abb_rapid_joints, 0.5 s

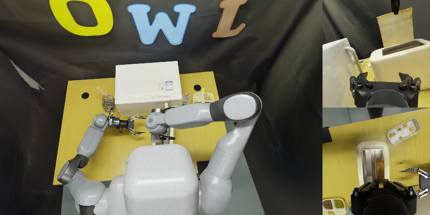R joints 69 69 -98 123 18 -7 -58, 346 -40 276, 17 -3 -98, 15 99 0, 12. L joints 33 -54 10 -68 -23 -28 71, 440 43 140, -7 -97 -25, -95 14 -28, 89. Camera 1 -41 1356, 42 -2 -91, -7 -100 -1
T_ROB_R: MoveAbsJ [68.5,68.8,-98.5,122.6,17.9,-6.9,-57.5], vmax, fine, tool0;
T_ROB_R: g_MoveTo 11.6;
T_ROB_L: MoveAbsJ [33.0,-53.8,10.5,-68.2,-23.4,-28.4,71.4], vmax, fine, tool0;
T_ROB_L: g_MoveTo 89.0;

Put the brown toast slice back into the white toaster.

T_ROB_R: MoveAbsJ [68.3,69.2,-98.3,123.3,18.0,-7.8,-57.3], vmax, fine, tool0;
T_ROB_R: g_MoveTo 0.0;
T_ROB_L: g_MoveTo 88.2;
